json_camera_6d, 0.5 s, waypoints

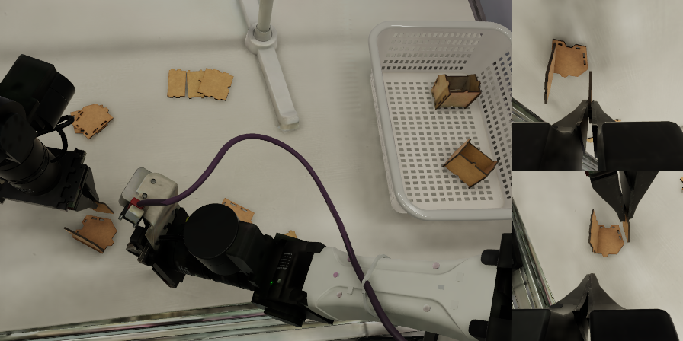R -166 102 612, -91 -13 39, 33 -79 51, 0. L -242 42 649, -7 34 94, 18 -92 35, 2. Camera 719, 9 -37 -93
{"right": {"position": [-0.166, 0.102, 0.612], "rotation": [-0.241, -0.598, -0.764, 0.332, -0.791, 0.514], "gripper": 0.000}, "left": {"position": [-0.242, 0.042, 0.649], "rotation": [-0.982, -0.191, -0.008, 0.176, -0.920, 0.350], "gripper": 0.002}}

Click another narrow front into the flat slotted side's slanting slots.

{"right": {"position": [-0.204, 0.094, 0.650], "rotation": [-0.191, -0.469, -0.862, 0.357, -0.851, 0.384], "gripper": 0.000}, "left": {"position": [-0.248, 0.053, 0.652], "rotation": [-0.978, -0.209, -0.011, 0.188, -0.902, 0.389], "gripper": 0.000}}
